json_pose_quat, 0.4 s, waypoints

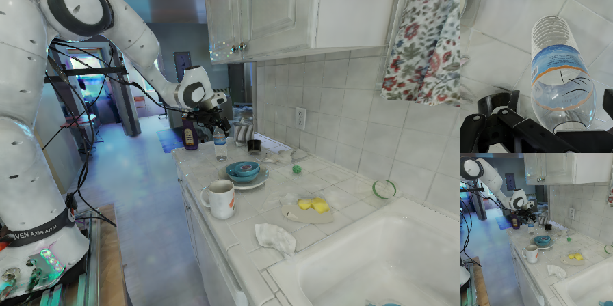R 661 250 139, 36 13 -93, -36 93 0, 87. Camera 217 -603 439, 46 80 -39, 85 -52 -7
{"arm": {"position": [0.661, 0.250, 0.139], "rotation": [0.191, -0.180, 0.964, 0.034], "gripper": 0.087}}

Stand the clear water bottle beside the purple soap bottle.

{"arm": {"position": [0.658, 0.249, 0.140], "rotation": [0.190, -0.181, 0.964, 0.033], "gripper": 0.088}}
